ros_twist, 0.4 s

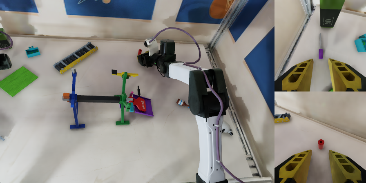R 638 -165 32, 75 45 -49, 51 -86 0, 41. L 571 483 22, 60 22 -77, 33 -95 -1, 34. Camera -1 -2 699, 53 -14 -84, -8 -99 12

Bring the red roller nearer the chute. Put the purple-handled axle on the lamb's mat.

right_twist: {linear: {x: 0.016, y: 0.011, z: -0.012}, angular: {x: 0.00, y: 0.00, z: 0.00}}
right_gripper: {position: 0.041}
left_twist: {linear: {x: 0.013, y: 0.005, z: -0.015}, angular: {x: 0.00, y: -0.01, z: 0.02}}
left_gripper: {position: 0.035}
